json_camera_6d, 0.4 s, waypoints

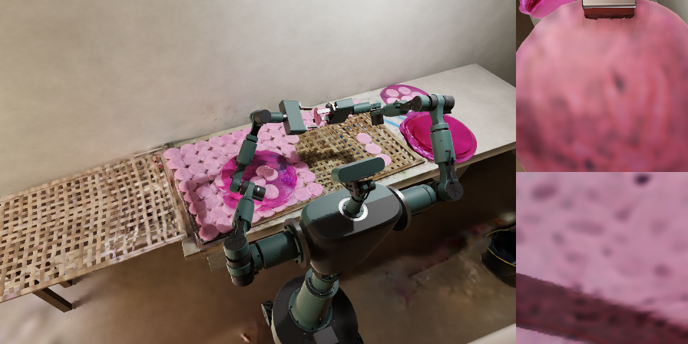R 269 -250 1361, -97 20 -10, -4 31 95, 66. L 244 -245 1359, 91 -7 41, -21 -94 29, 83. Camera 1182, 0 -65 -76
{"right": {"position": [0.269, -0.250, 1.361], "rotation": [-0.220, -0.929, 0.296, -0.039, 0.312, 0.949], "gripper": 0.066}, "left": {"position": [0.244, -0.245, 1.359], "rotation": [-0.366, 0.347, 0.864, -0.207, -0.935, 0.288], "gripper": 0.083}}

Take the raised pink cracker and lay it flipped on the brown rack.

{"right": {"position": [0.315, -0.261, 1.367], "rotation": [-0.222, -0.928, 0.299, -0.042, 0.315, 0.948], "gripper": 0.063}, "left": {"position": [0.244, -0.245, 1.359], "rotation": [-0.367, 0.346, 0.864, -0.206, -0.935, 0.287], "gripper": 0.083}}
